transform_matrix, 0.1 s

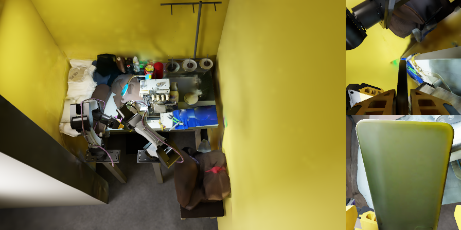R 203 -16 139, 58 22 -78, -18 -90 -39, 91. L 160 41 84, -23 -88 -42, 57 22 -79, 10. Camera -442 -283 1421, 45 1 -89, 1 -100 -1
right matrix: 0.793 -0.178 0.583 0.203 -0.366 -0.904 0.221 -0.016 0.487 -0.389 -0.782 0.139; gripper: 0.091
left matrix: -0.789 0.569 -0.231 0.160 0.420 0.224 -0.880 0.041 -0.449 -0.791 -0.416 0.084; gripper: 0.010

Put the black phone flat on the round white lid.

right matrix: 0.799 -0.168 0.577 0.202 -0.351 -0.910 0.221 -0.015 0.488 -0.379 -0.786 0.132; gripper: 0.092
left gripper: 0.000
